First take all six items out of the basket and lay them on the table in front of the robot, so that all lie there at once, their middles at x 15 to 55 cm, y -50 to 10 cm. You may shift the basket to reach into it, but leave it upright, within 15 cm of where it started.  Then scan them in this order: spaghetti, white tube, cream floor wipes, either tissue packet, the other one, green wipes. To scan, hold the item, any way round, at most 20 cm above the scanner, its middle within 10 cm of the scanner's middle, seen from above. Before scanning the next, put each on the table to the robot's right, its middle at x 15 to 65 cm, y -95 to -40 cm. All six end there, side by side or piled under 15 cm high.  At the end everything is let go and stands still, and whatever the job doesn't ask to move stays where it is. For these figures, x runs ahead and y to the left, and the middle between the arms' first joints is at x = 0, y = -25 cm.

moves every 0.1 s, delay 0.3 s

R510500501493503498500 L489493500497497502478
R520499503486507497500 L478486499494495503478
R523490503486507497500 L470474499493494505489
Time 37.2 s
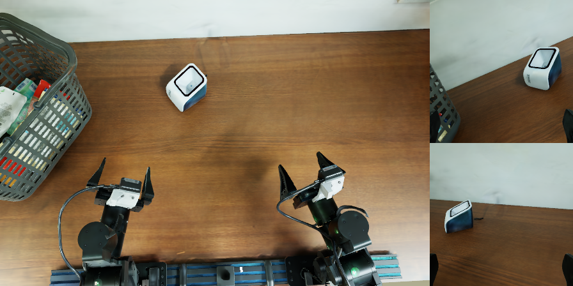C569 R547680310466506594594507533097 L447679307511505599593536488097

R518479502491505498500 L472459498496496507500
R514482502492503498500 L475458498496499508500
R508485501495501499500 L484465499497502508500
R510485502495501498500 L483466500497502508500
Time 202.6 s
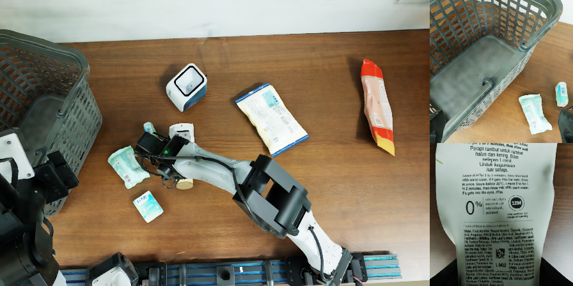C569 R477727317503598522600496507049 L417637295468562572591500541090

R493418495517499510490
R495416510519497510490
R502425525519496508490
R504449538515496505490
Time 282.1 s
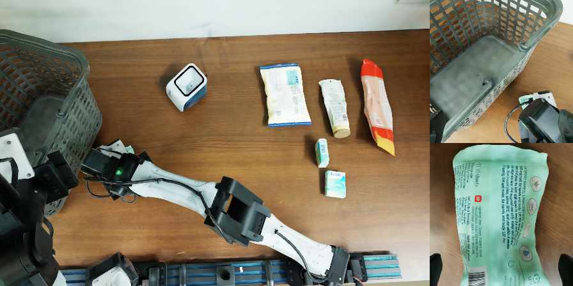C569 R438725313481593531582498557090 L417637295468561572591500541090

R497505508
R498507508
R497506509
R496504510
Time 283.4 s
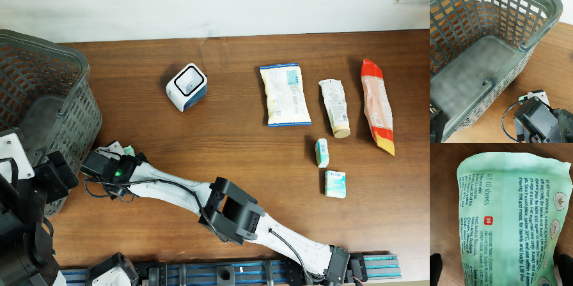C569 R435729315478592532582499558090 L417637295468561572591500541090

R501500500499500499460
R501500499499500499460
R501500499500500500460
R501500499500500500460
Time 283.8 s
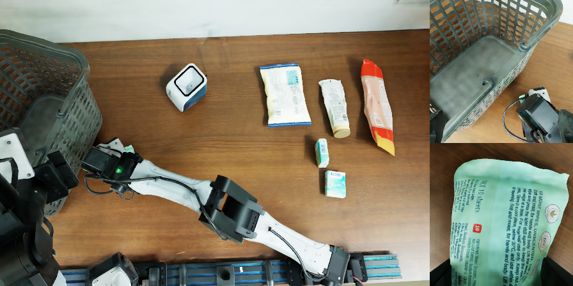C569 R435729317478592533582499557059 L417637295468561572591500541090

hold
R502501499
R502501499
R502501499
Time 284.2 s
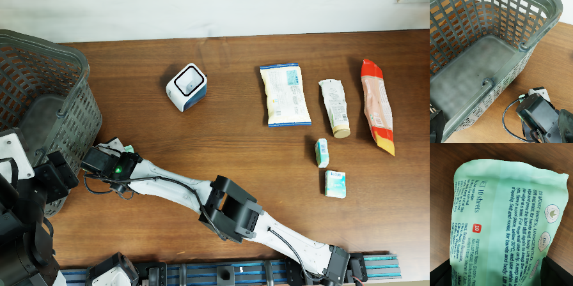C569 R435728317478592533582499557059 L417637295468561572591500541090

R502500499
R502501499
R502500499
R502500499
R502500499
R502500499
hold
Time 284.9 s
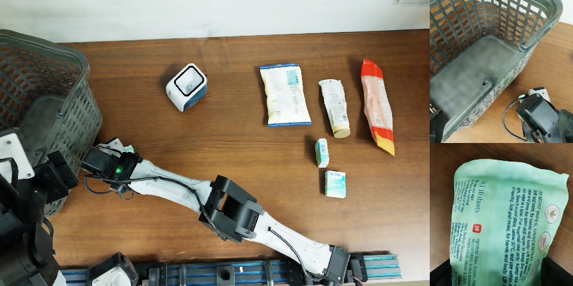C569 R435729317478592533582499557058 L417637295468561572591500541090

hold
hold
R500491499
R500481499
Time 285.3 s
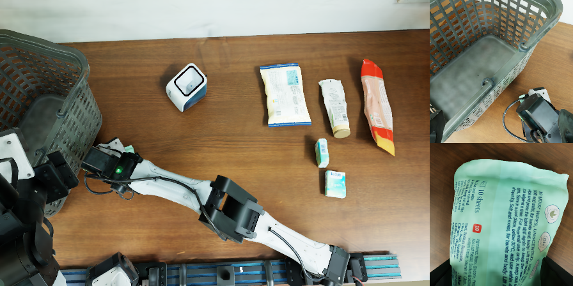C569 R435729317478592533582499557058 L417637295468561572591500541090

R501466503
R499452509502502505490
R501436522504504511490
R506421532506506516490
R503427527506505515490
R508431530505506516490
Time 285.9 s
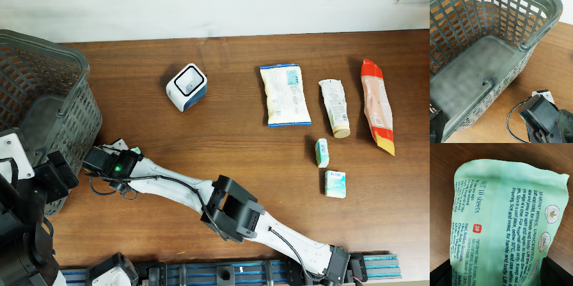C569 R441726316486594530582494556058 L417637295468561572591500541090

R515442531504506514490
R519452531503506513490
R518452535503506514490
R514454531503505513490
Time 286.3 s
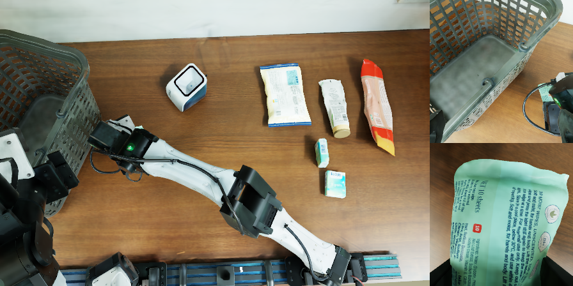C569 R446709326479591536587501549058 L417637295468561572591500541090

R512458529503503513490
R511461529503503513490
R511463529503503513490
R513463531503503513490
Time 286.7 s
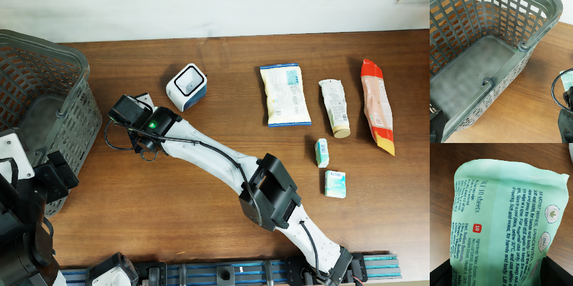C569 R455701338475589539591508541058 L417637295468561572591500541090

R513463533503503514490
R512464531503503513490
R512464533503503513490
R511464533504503514490
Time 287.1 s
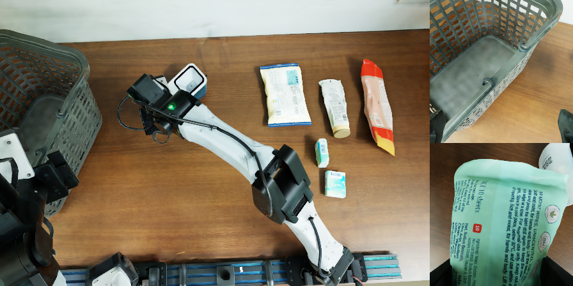C569 R463697350471586541593515534058 L417637295468561572591500541090

R509462534505503514490
R507461533505502514490
R504461530505501513490
R500461528506501513490
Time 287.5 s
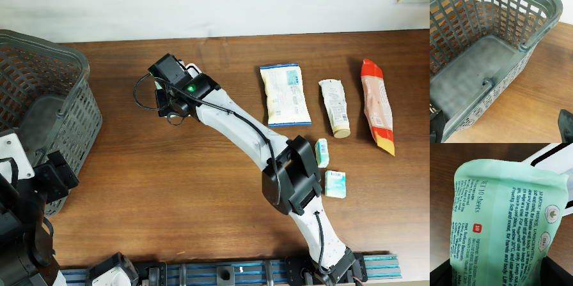C569 R472696360469585542594521527058 L417637295468561572591500541090

R497467524505500511490
R494474517504499509490
R493478515504499508490
R494485513503499507490
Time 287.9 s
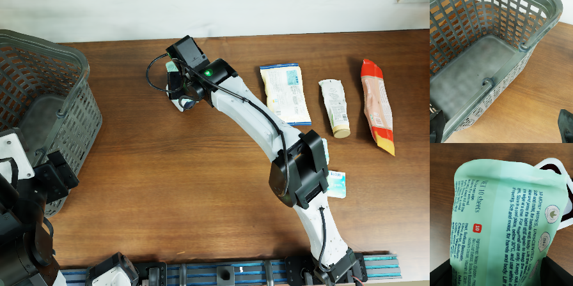C569 R476689368465582545593527523058 L417637295468561572591500541090

R494486514503499507490
R494486515503499507490
R494485516504499507490
R493484515504499507490
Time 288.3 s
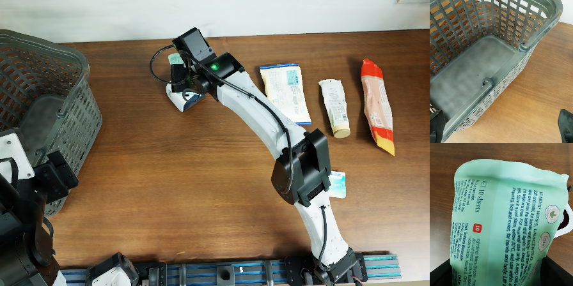C569 R477688369463581545593529523058 L417637295468561572591500541090

R493483515504499507490
R491484513504499506490
R490485511504499506490
R490486508504499505490
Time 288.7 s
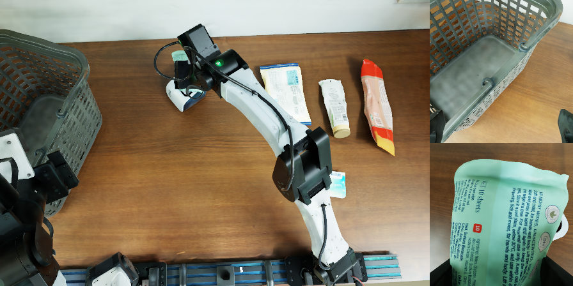C569 R479688372462581546593531521058 L417637295468561572591500541090

R490486508504499505490
R490486508503499505490
R490486507503499505490
R492489506503499504490
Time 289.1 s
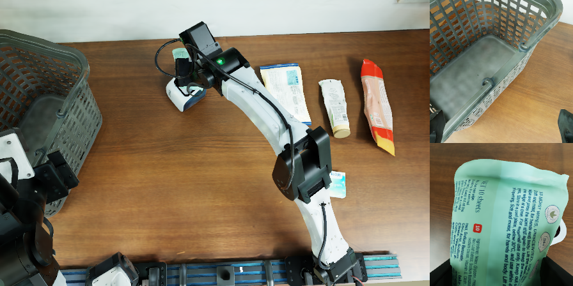C569 R479688373462580546592532521058 L417637295468561572591500541090

R495493503502499503490
R497496502
R498497501
hold
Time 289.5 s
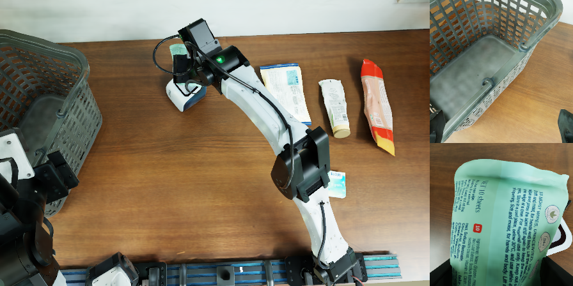C569 R477685374459578548591534523058 L417637295468561572591500541090

hold
hold
hold
hold
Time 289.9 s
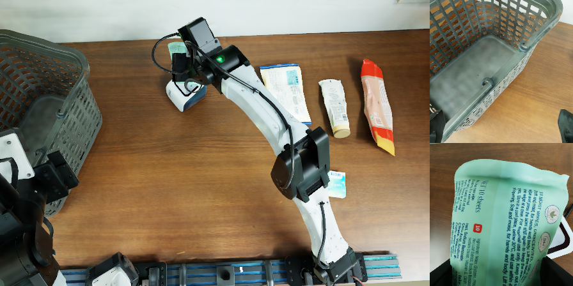C569 R476684375458577548591535524058 L417637295468561572591500541090

R510504493499501498490
R520507486498501496490
R532510476497502493490
R539499472499502494490
R538487474502502495490
R539485474503502494490
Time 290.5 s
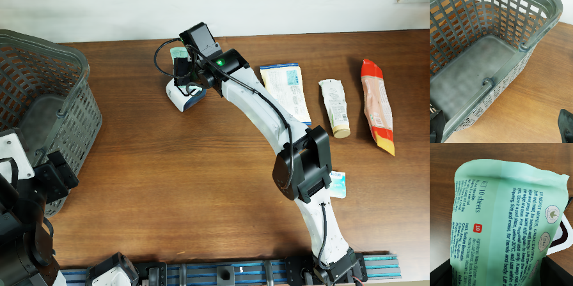C569 R481692370462581543592532521058 L417637295468561572591500541090

R540491473502502493490
R540498473501502492490
R541501474501502491490
R542501473501502491490
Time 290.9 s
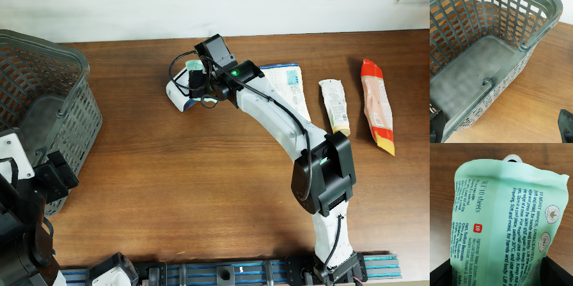C569 R490691363465583544594529519058 L417637295468561572591500541090

R540500474501502492490
R540500474501502492490
R541501473501502492490
R540503473501502491490
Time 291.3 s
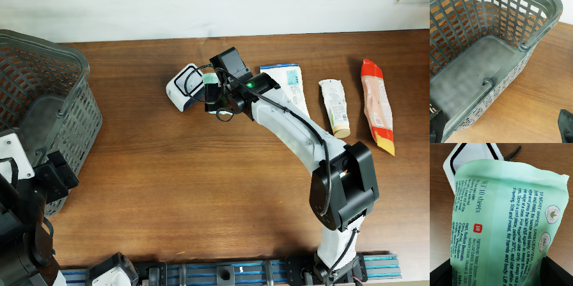C569 R503694354473587542596523516058 L417637295468561572591500541090

R540504473501502491490
R541505472501502491490
R540506472501501491490
R541507472501501491490
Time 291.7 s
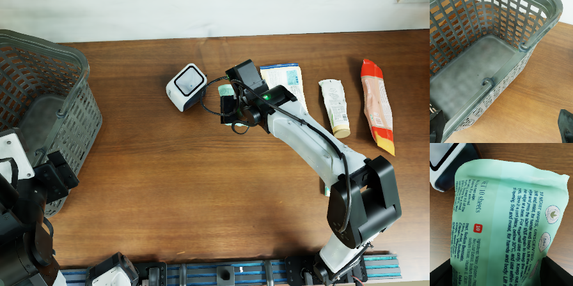C569 R514696346479589541598517514058 L417637295468561572591500541090

R541508472500501491490
R540509472500502491490
R540511472500502491490
R540513471500501491490
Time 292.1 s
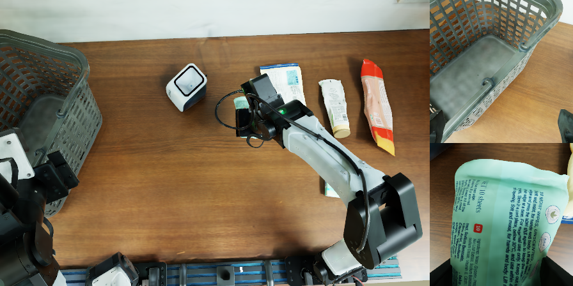C569 R523699340485590540599511512058 L417637295468561572591500541090

R539513472500501491490
R539515472499501491490
R539518472499501490490
R538519472499501491490
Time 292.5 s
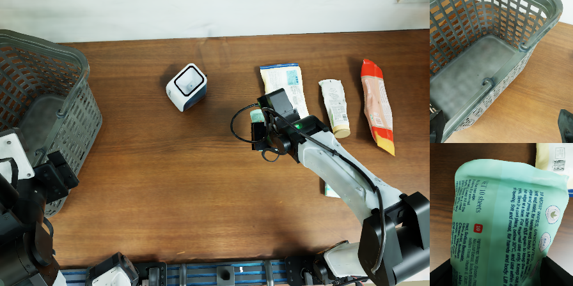C569 R535703331492592538599505510058 L417637295468561572591500541090

R536523473499501491490
R535525473499500491490
R533527474499500491490
R528529477498500492490
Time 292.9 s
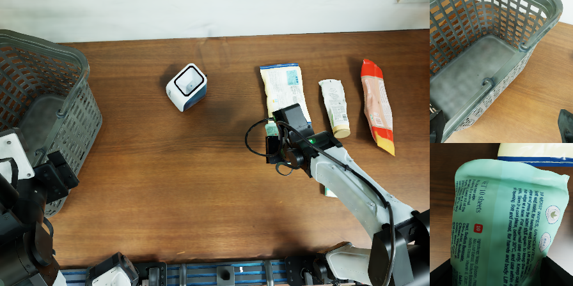C569 R544708325497593538600500507058 L417637295468561572591500541090

R522528481499500493490
R518526483499499494490
R516523483498499494490
R513521485497500494490
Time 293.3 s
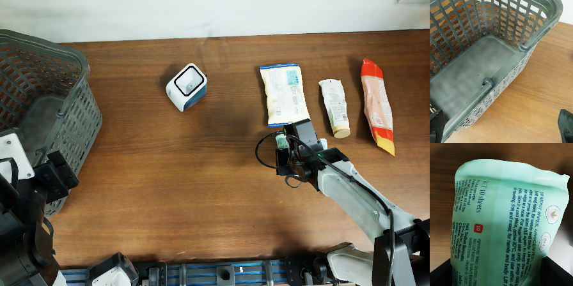C569 R552717321502592538600496506058 L417637295468561572591500541090

R510521487497500495490
R509520488497500495490
R509519487497500496490
R509517487497500496490
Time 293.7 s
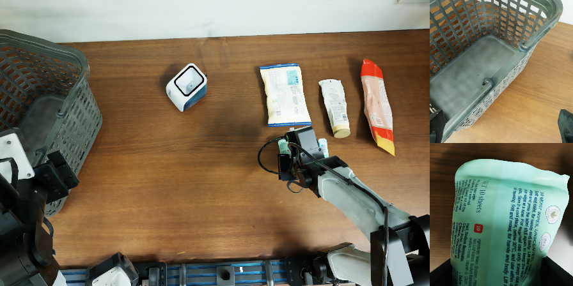C569 R553721320503592539600494507058 L417637295468561572591500541090

R509517487497500496490
R508517487497500496490
R508515487497500496490
R508512486497500496490
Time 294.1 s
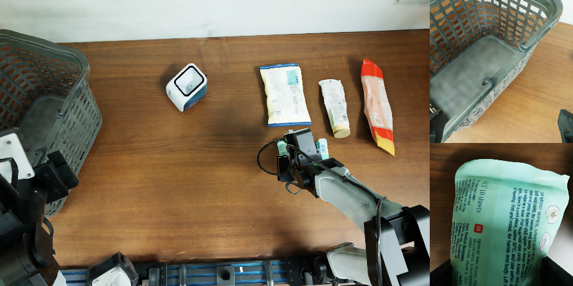C569 R553724320503592539600494507058 L417637295468561572591500541090

R508509487497500496490
R508508487497500496490
R508508488497500496490
R508507488497500496490
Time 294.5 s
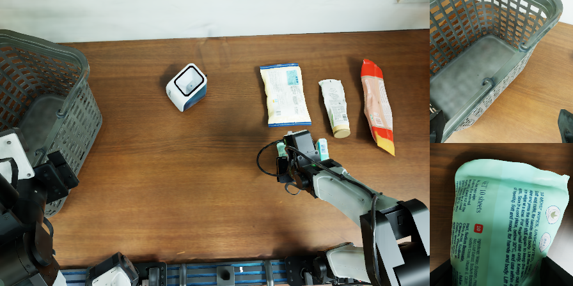C569 R553726320503592538600494507058 L417637295468561572591500541090

R507506490498500497490
R505503494499500498528
R503501497500500499528
R501498500501500499522
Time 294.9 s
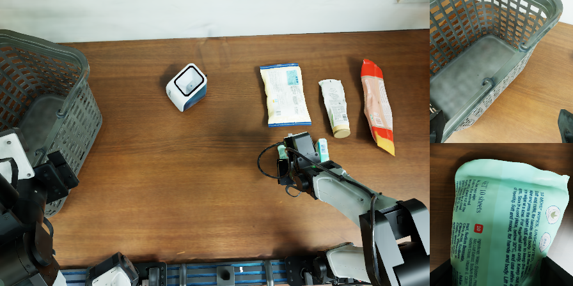C569 R554728318505593536599492507058 L417637295468561572591500541090

hold
hold
hold
hold
